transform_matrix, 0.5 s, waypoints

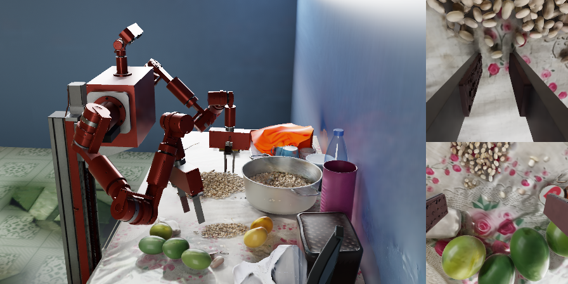R 317 -420 94, 22 2 -98, 56 -82 11, 94. L 388 126 13, 0 0 -100, -100 9 0, 25. Camera 521 -1775 826, -10 93 -34, 99 10 0
right matrix: 0.798 0.561 0.221 0.317 0.572 -0.820 0.017 -0.420 0.190 0.113 -0.975 0.094; gripper: 0.094
left matrix: -0.089 -0.996 0.000 0.388 -0.996 0.089 0.001 0.126 -0.001 0.000 -1.000 0.013; gripper: 0.025

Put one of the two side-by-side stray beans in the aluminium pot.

right matrix: 0.798 0.561 0.220 0.317 0.572 -0.820 0.016 -0.420 0.189 0.113 -0.975 0.094
left matrix: -0.084 -0.996 0.005 0.392 -0.996 0.084 -0.001 0.122 0.001 -0.005 -1.000 0.023; gripper: 0.000
